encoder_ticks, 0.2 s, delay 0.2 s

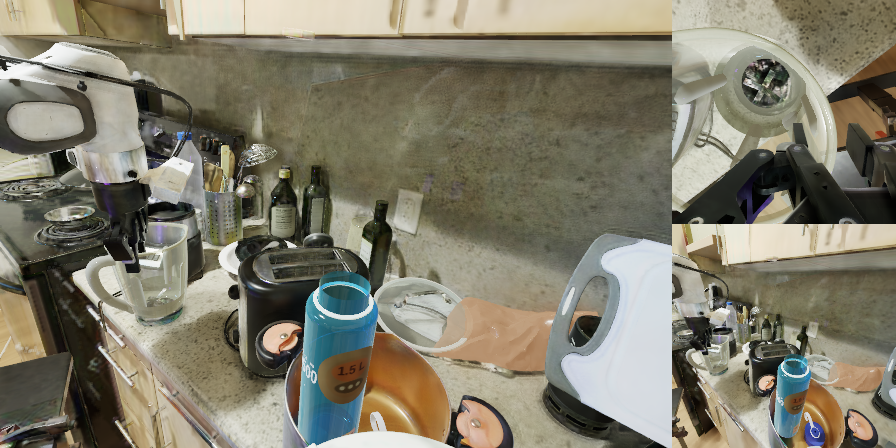R joints 18 -24 12 -155 13 135 -142, 343 209 330, 4 10 -99, -32 -94 -11, 35. Camera 367 -413 658, 50 77 -39, 86 -51 9
2250,1781,2187,288,2192,3589,428,35

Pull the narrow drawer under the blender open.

2262,1675,2203,328,2191,3453,458,36
